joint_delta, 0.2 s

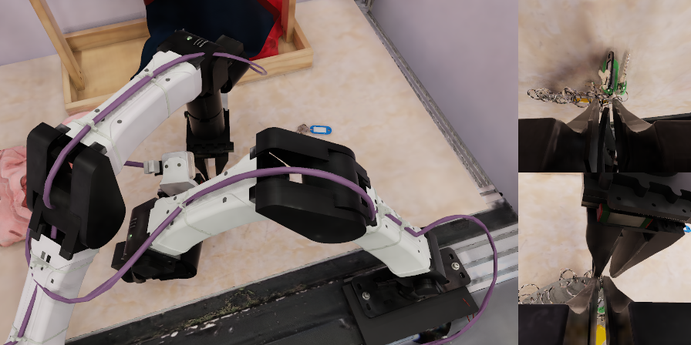R joints 72 128 88 -74 79 100, 260 -13 84, 91 -37 -20, -32 -91 25, 6. L joints -47 139 131 -83 -1 -33, 284 -27 82, 0 2 -100, -25 -97 -2, 15. Camera -118 3 724, 50 -15 -85, -30 -95 -1

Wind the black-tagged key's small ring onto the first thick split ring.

R509530517437506577494 L505504517478507506501
